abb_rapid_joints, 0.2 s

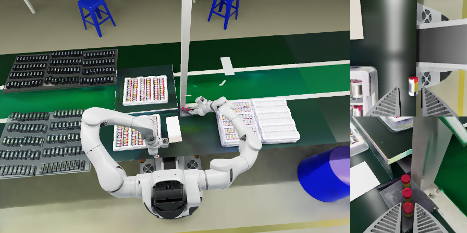R joints -43 -58 -47 -89 35 -39 45, 623 -195 49, 37 54 -76, 82 -57 -1, 17. L joints -27 31 123 -132 -102 61 10, 296 86 55, 0 -2 -100, -100 0 0, 34. Camera -183 -22 1393, 49 -3 -87, -8 -100 -1
T_ROB_R: MoveAbsJ [-43.2,-58.1,-46.6,-89.1,34.6,-38.7,44.7], vmax, fine, tool0;
T_ROB_R: g_MoveTo 17.4;
T_ROB_L: MoveAbsJ [-27.2,31.4,123.2,-132.5,-101.8,60.8,10.4], vmax, fine, tool0;
T_ROB_L: g_MoveTo 34.3;

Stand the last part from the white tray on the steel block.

T_ROB_R: MoveAbsJ [-43.3,-58.0,-46.7,-88.9,34.5,-38.6,44.7], vmax, fine, tool0;
T_ROB_R: g_MoveTo 13.0;
T_ROB_L: MoveAbsJ [-27.3,29.6,123.3,-131.7,-103.5,60.6,12.0], vmax, fine, tool0;
T_ROB_L: g_MoveTo 36.5;
